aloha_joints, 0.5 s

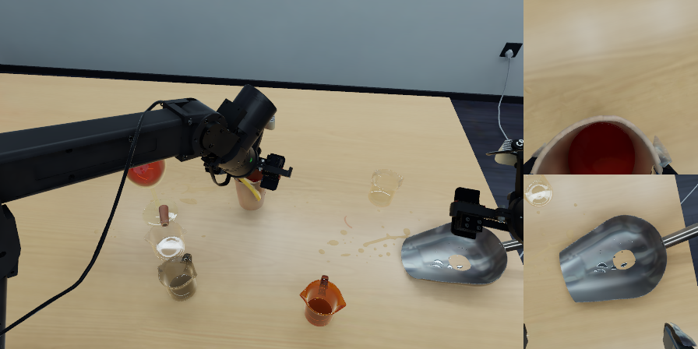R joints -10 64 66 -60 -1 0, 273 -353 195, 49 -8 -87, -18 -98 -1, 87. L joints -41 117 100 -39 -14 -19, 429 3 112, 54 -15 -83, -27 -96 0, 64. Camera -30 -55 605, 68 6 -74, 9 -100 0
[-0.712, 2.050, 1.740, -0.687, -0.251, -0.338, 0.73, -0.183, 1.121, 1.151, -1.055, -0.009, -0.006, 0.99]

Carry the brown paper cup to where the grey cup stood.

[-0.878, 2.037, 1.723, -0.742, -0.372, -0.533, 0.71, -0.183, 1.121, 1.151, -1.055, -0.009, -0.006, 1.00]
